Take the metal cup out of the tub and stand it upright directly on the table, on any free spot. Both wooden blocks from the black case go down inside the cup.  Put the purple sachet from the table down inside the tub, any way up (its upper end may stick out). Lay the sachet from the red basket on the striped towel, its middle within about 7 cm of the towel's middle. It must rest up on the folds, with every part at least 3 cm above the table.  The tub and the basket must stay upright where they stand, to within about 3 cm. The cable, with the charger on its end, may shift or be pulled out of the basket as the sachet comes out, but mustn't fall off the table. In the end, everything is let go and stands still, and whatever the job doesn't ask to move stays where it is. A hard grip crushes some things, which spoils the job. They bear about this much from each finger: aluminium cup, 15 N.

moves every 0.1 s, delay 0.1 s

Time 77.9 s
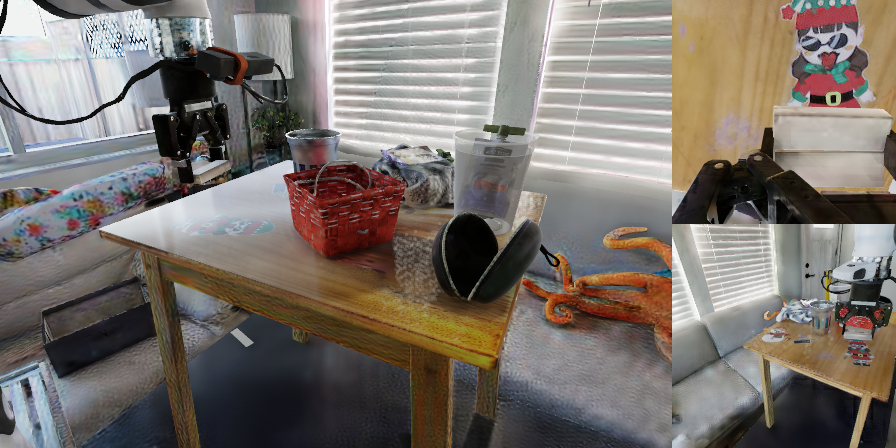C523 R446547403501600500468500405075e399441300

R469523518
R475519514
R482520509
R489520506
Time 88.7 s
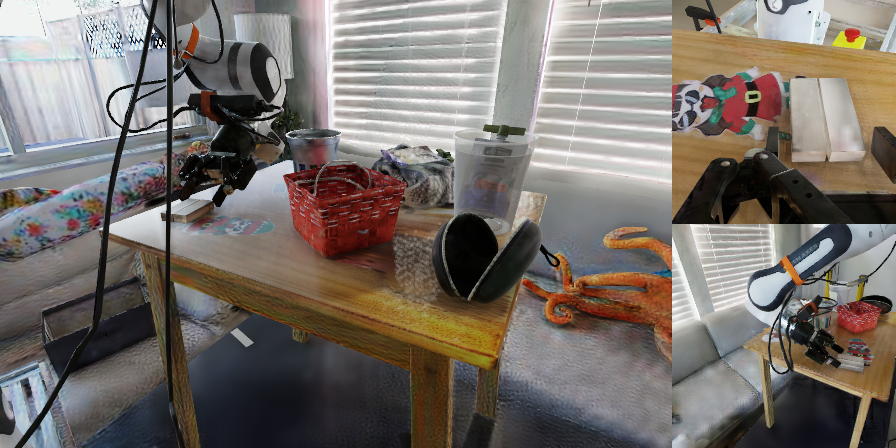C523 R438560413471550418406500534070e433470371

hold
hold
hold
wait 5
R500501501500499500460
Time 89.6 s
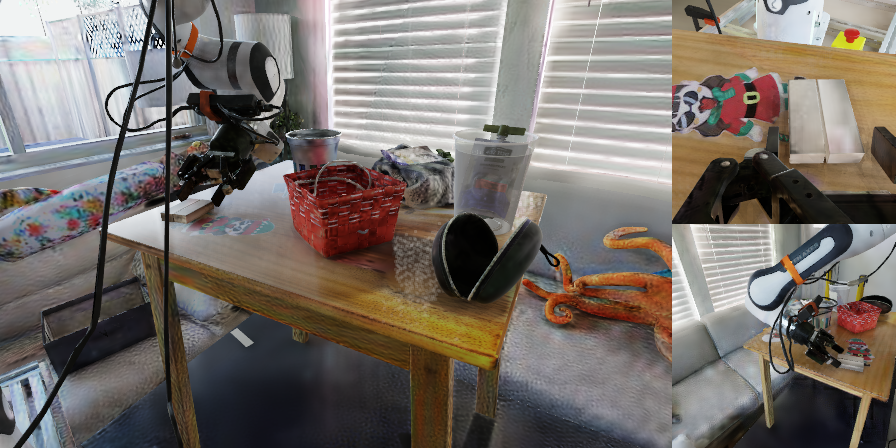C523 R438560413471550418406500534070e433470371

R501501501500499500460
R501501501500499500460
R501501501500500500460
R501501501500500500460
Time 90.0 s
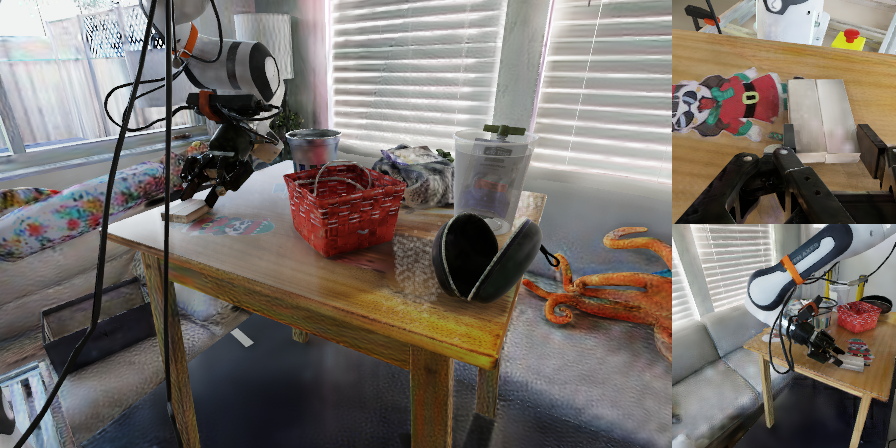C523 R438560413471550418406500533049e433470371

R501501501500500500460
R501501501500500500460
R501501501
R501501501
R501501501
R501501501
R502489501505500498490
R502477502511500496490
R504465502518500493490
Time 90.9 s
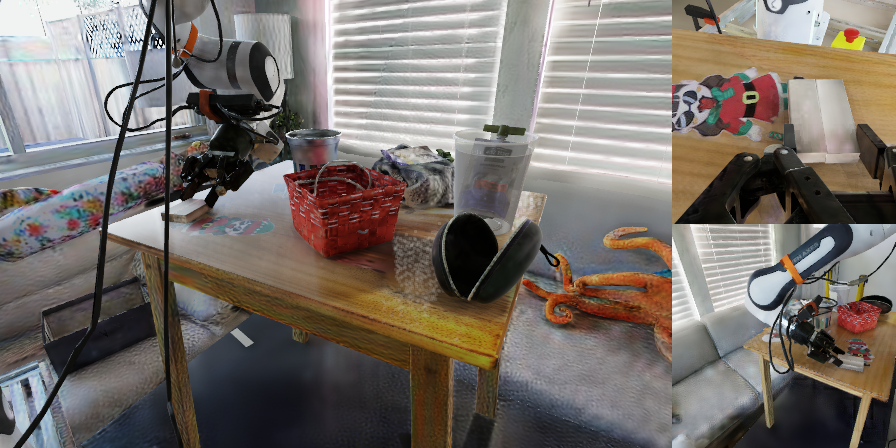C523 R438559414471552420406500534049e432467369

R504454498523499492490
R504447492525499491490
R503446488526499490490
R503449485526499490490
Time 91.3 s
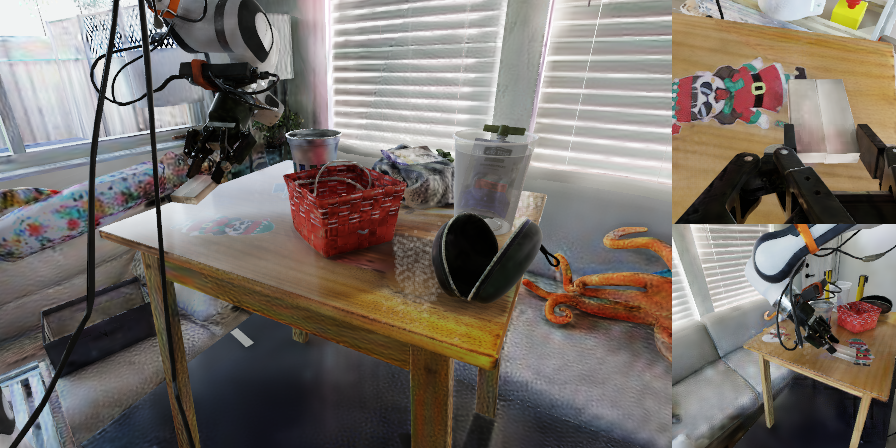C523 R442547419477572435406500534048e427457358

R502453484526499491490
R503458484526499492490
R503461485526500492490
R506465486526500492490
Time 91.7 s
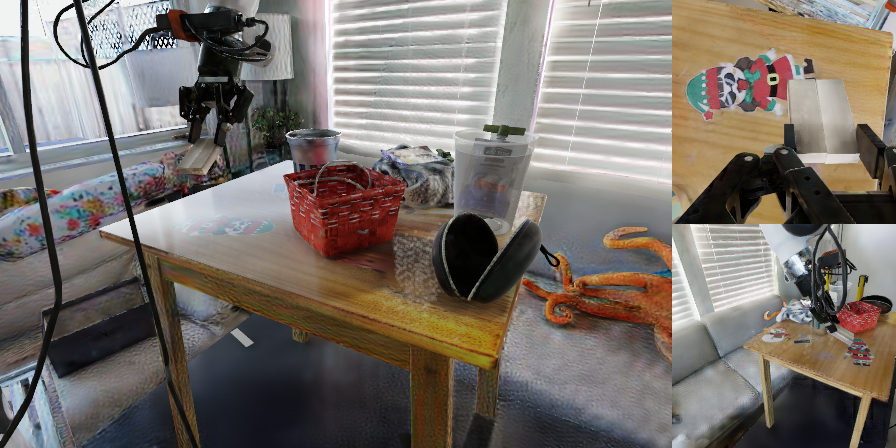C523 R445532419486589456406501533048e419446340

R508468487526500493490
R515468489526500493490
R523467490526500493490
R530470492525500493490
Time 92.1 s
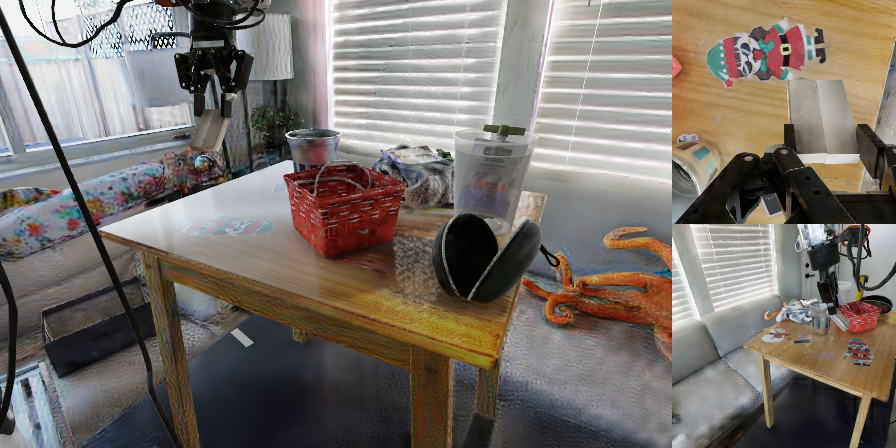C523 R451522421495598480406502533048e411441324

R534475493524499494490
R526484493519499496490
R527489495518499496490
R530491498519499495490
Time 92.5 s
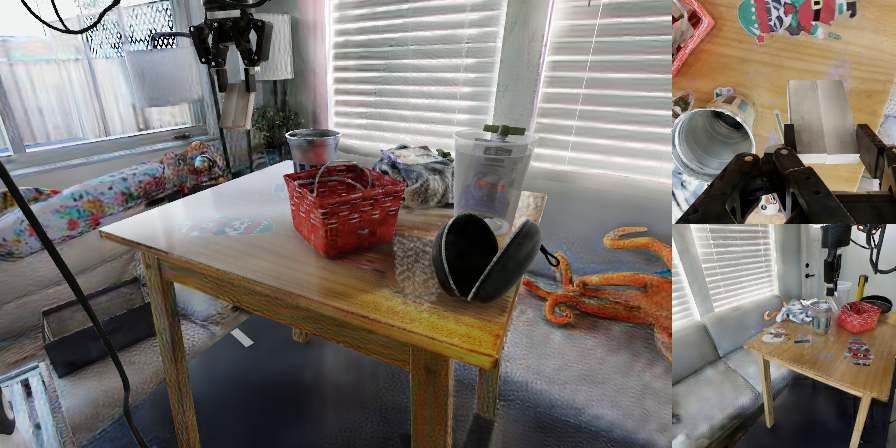C523 R463514421503600502406502534048e406440314

R525494497517499496490
R529495496516499497490
R532496497516499497490
R534497499515499497490
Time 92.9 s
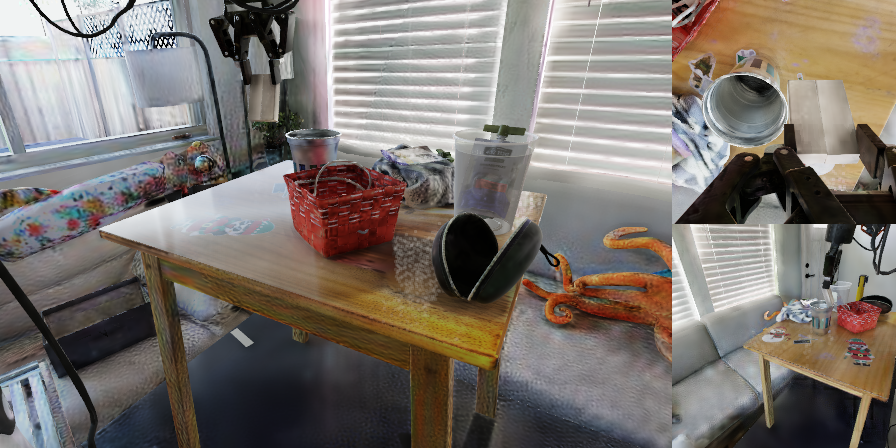C523 R474511424508598518406502534048e404440310

R524499497511499498490
R520501497510499499490
R516502499509499499490
R515503499508499499490
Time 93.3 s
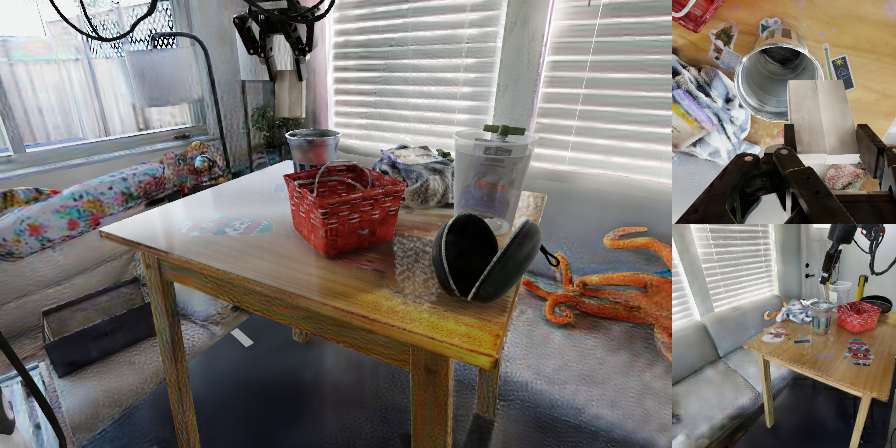C523 R483510425512595528406501534048e405440309

R514504498507499499490
R512504498506498500490
R510504498506498500490
R508504499505499500490
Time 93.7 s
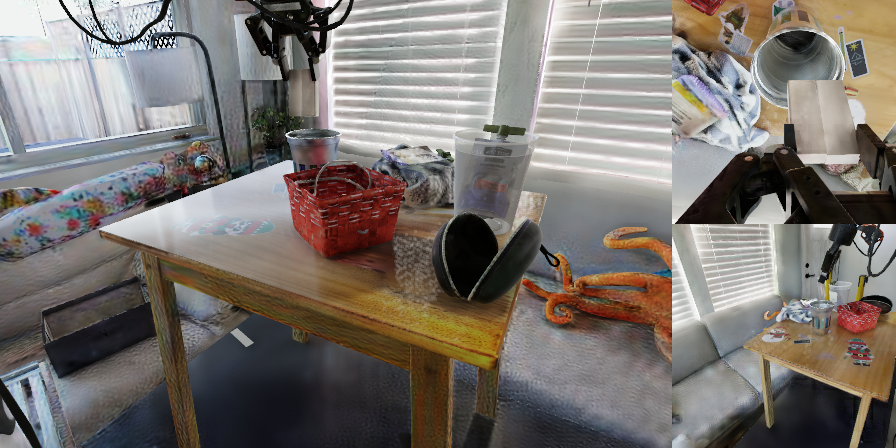C523 R488510425513593533406502534048e406440309

R507504499504499500490
R507504499504499500490
R507504499504499501490
R505504498504499501490
